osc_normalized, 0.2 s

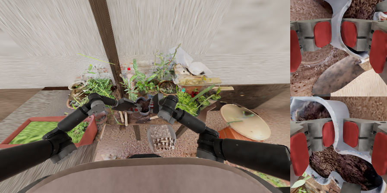R 561 -76 41, 51 17 -84, -86 2 -52, 12. L 524 39 43, 29 -59 -76, -8 -80 59, 11. Base. Camera 79 0 703, 68 -2 -73, -3 -100 0

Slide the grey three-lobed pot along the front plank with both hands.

[0.019, 0.089, -0.004, -0.006, 0.001, 0.151, 0.79, -0.045, 0.066, -0.004, 0.002, 0.004, 0.151, 0.79, 0.000, 0.000, 0.000]
